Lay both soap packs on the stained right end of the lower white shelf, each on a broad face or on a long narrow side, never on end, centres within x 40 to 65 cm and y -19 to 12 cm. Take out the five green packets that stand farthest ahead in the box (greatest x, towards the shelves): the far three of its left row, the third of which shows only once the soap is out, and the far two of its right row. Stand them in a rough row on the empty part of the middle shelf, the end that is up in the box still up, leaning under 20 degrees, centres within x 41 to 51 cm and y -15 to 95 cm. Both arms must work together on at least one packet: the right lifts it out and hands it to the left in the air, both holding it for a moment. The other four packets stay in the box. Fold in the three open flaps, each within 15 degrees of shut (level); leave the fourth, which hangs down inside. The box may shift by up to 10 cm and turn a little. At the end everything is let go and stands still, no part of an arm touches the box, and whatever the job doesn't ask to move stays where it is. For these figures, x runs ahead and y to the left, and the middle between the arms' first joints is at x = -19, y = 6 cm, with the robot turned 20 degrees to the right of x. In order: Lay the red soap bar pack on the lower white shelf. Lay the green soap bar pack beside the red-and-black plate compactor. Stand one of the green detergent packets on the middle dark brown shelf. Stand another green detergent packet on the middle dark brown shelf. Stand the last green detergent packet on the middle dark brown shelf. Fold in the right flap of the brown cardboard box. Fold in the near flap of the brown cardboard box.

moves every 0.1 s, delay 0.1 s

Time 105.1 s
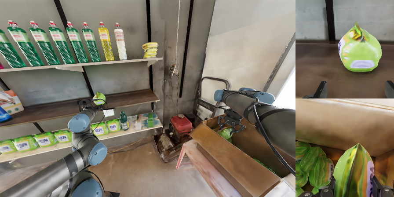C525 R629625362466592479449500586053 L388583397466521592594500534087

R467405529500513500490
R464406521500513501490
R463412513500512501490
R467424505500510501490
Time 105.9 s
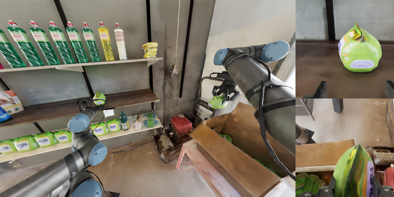C525 R610575371461591488470500595052 L388583397466521592594500534087

hold
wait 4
L512497507500504500500
L547490524498512500500
L599479545496524501500
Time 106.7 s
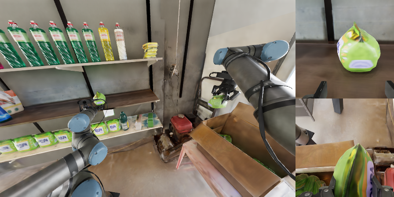C525 R610575371461591487470500595052 L393582400471521593595500530087

L657472558493536502500
L617481539495527502500
L647481530494532501500
L687481514494540502500
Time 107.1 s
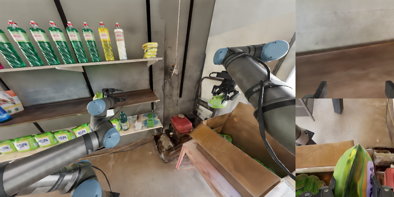C525 R610575371461591487470500595052 L437575415504528596600503495087

L669482511494536502500
L678489485495538503500
L601495485497521501500
L679494458495537502500
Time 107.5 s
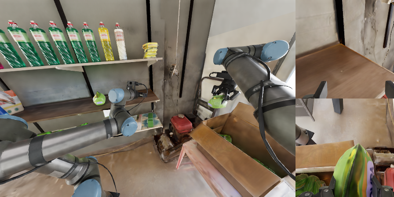C525 R610575371461591487470500595052 L505569414548535580585504447087

L597499470497521502500
L664498436496536502500
L658504415496536502500
L640503423497531502500
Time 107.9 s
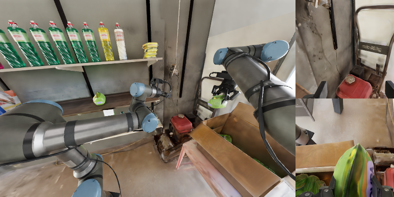C525 R610575371461591487470500595052 L556568394574539555559502419087

L607506423497526502500
L584507429498522501500
L585506425498523501500
L536504465499510501500
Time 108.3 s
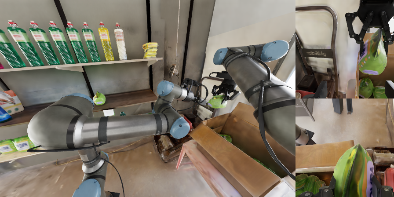C525 R610575371461591487470500595052 L591571367586542529532500405087

L509500491
hold
hold
hold
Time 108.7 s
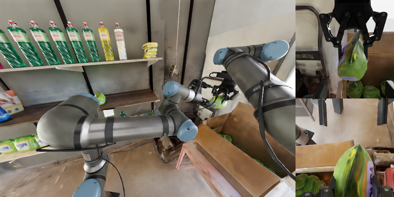C525 R610575371461591487470500595052 L593571365586543527530500404087

L520507506
L555523518
L569531524
L545523517
L513508506
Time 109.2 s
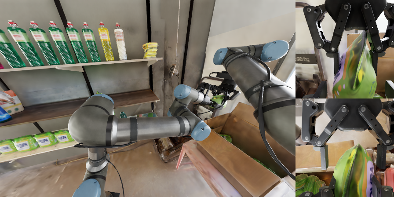C525 R610575371461591487470500595052 L612580371586543526529500404087

hold
hold
hold
L500499500500500500460
L500500500500500500460
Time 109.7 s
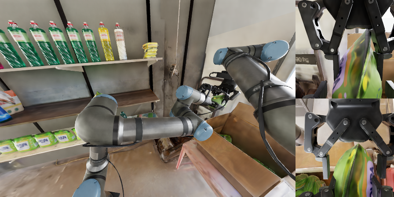C525 R610575371461591487470500595052 L611580371586543526529500404086

L500500500500500500460
L500500500500500500460
L501500500500500500460
L501500500500500500460
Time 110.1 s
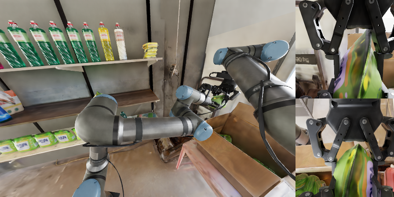C525 R610575371461591487470500595052 L611580371586543526530500404060

R500499500500500500535 L500500500500500500460
R500499500500500500535
R500499500500500500535
R500500500500500500529
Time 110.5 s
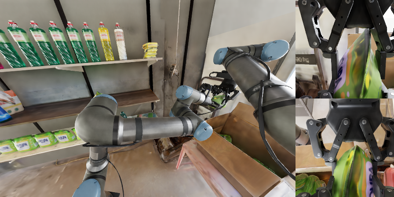C525 R610575371461591488470500595071 L611580372586543527530500404058

R500500500500500500516 L500500500500500500460
L500500500500500500460
L500500500500500500460
hold
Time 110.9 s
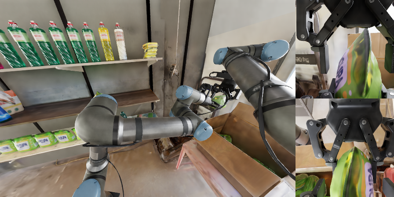C525 R610575371461591488470500595087 L611580372586543527530500404057

R502495500
R508483502
R514469504
R518462504
R517465502
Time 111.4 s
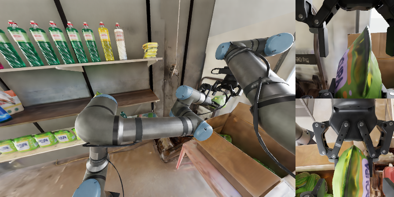C525 R613566372461591488470500595087 L611580372586543527530500404057

R512476500
R506489499
R502497499
hold
